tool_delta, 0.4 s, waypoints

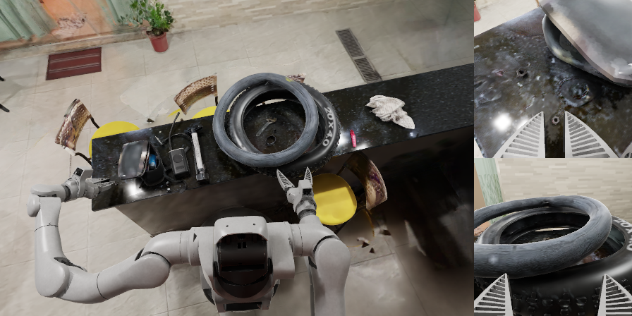R 238 1083 493, -7 39 92, 100 0 8, 118. L -599 1175 481, 26 82 50, 90 -2 -44, 25. Camera 1231, 0 89 46, 100 1 0

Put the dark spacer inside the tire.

L485504536501498502501
